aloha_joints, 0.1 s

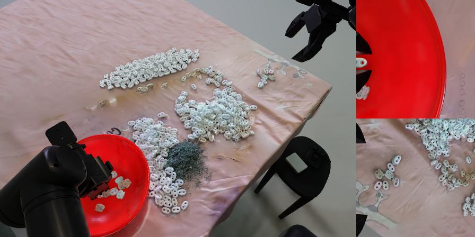R joints -17 -56 6 -117 15 75 84, 449 -394 116, 31 27 -91, 67 -74 1, 94. L joints -78 35 -76 -55 107 69 33, 587 258 18, 24 -4 -97, -15 -99 0, 23. Camera 265 279 722, 37 -38 -85, -73 -69 -1
[-1.368, 0.605, -1.330, -0.967, 1.872, 1.202, 0.573, 0.24, -0.303, -0.975, 0.108, -2.034, 0.258, 1.315, 1.472, 1.00]

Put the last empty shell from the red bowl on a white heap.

[-1.371, 0.599, -1.333, -0.955, 1.869, 1.207, 0.558, 0.08, -0.303, -0.975, 0.108, -2.034, 0.258, 1.315, 1.472, 1.00]
